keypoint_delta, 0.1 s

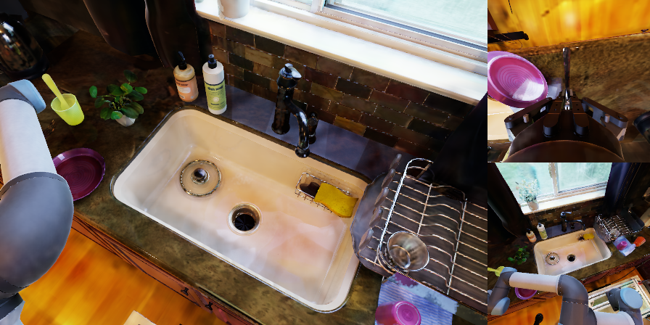R -640 726 546, 15 96 23, -82 -1 58, 7. Camera 805, -1 84 54, 100 1 0

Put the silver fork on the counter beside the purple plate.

R470525531495498515504498503
